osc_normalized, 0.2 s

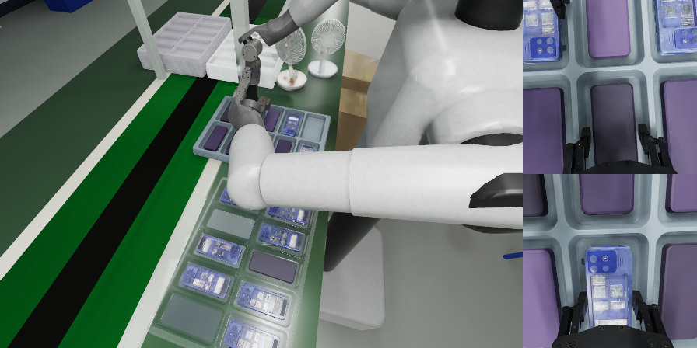R 452 -341 29, 2 20 -98, 100 -6 0, 55. L 370 -178 31, -2 -43 -90, -100 4 0, 59. Camera 205 425 714, 15 -56 -81, -97 -25 0

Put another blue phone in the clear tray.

[-0.004, -0.005, 0.002, 0.000, 0.000, 0.000, 0.60, 0.003, -0.003, 0.004, 0.000, 0.000, 0.000, -0.91]
